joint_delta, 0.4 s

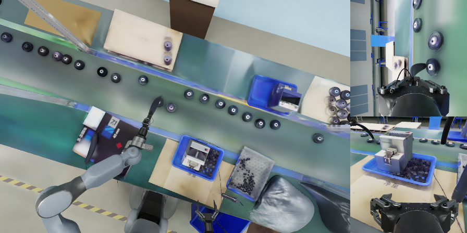R joints -117 72 69 135 25 -29 -31, 301 -326 97, 78 23 -58, 27 -96 -1, 103. L joints -44 -58 108 -88 -49 34 -25, 746 196 153, 90 0 -43, -43 0 -90, 10. Camera 725 27 1082, 5 1 -100, 30 -95 0

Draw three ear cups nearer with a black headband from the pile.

L465503524461472503488490
